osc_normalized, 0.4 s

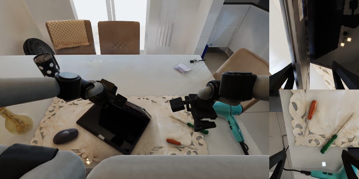R 341 -172 199, -2 2 -100, 100 1 -2, 89. L 449 168 192, 36 -21 -91, -78 48 -42, 56. Base. Camera 64 58 652, 70 0 -72, 0 -100 0

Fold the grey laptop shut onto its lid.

[0.000, 0.000, 0.000, 0.000, 0.000, 0.000, -0.97, -0.249, 0.148, -0.284, -0.145, -0.228, 0.002, -0.23, 0.000, 0.000, 0.000]
